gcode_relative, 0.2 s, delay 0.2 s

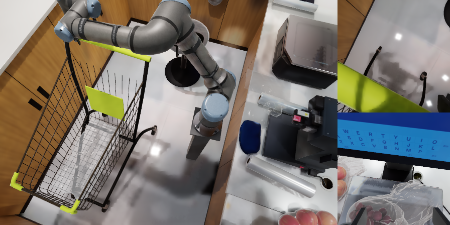R 380 -385 411, 48 1 -88, 1 -100 0, 87. L -729 584 151, 0 0 -100, 92 39 0, 88. Camera -113 -96 1048, -9 39 -92, 97 23 0

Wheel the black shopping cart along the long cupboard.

T2 G91 G1 X-6.5 Y-9.8 Z0.8 A-0.1 B0.1 C0.5 S87.6
